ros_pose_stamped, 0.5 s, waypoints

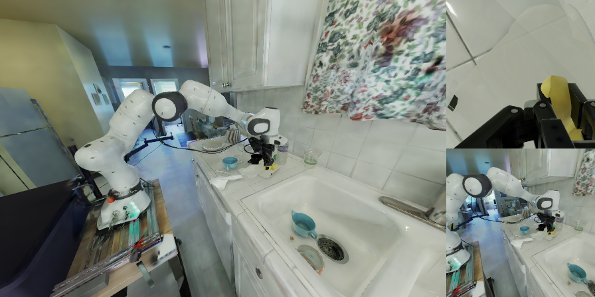R 704 -268 244, 4 3 -100, 52 86 4, 21. Camera 154 -693 656, 47 79 -39, 84 -54 -6
pose: {position: {x: 0.7044, y: -0.2683, z: 0.2444}, orientation: {x: 0.268, y: 0.963, z: 0.020, w: 0.013}}
gripper: {position: 0.0211}

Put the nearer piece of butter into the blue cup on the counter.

pose: {position: {x: 0.6414, y: -0.1910, z: 0.3138}, orientation: {x: 0.272, y: 0.962, z: 0.010, w: 0.002}}
gripper: {position: 0.0214}
